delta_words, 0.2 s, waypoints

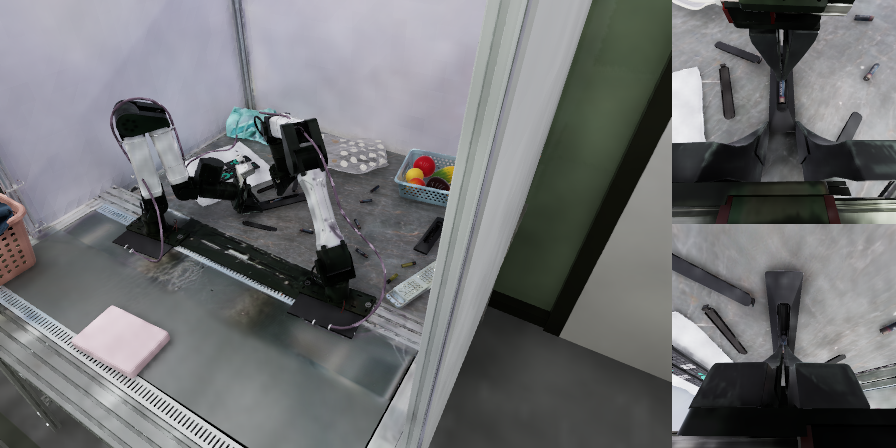R -182 856 1209, 15 98 10, 38 3 -93, 0. L -260 884 1177, 86 38 34, 37 0 -93, 44. Camera 902, 0 64 77, 100 0 0

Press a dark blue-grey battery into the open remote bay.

R down 4 near 2 tipaway 0 L right 0 tipaway 0 close 44
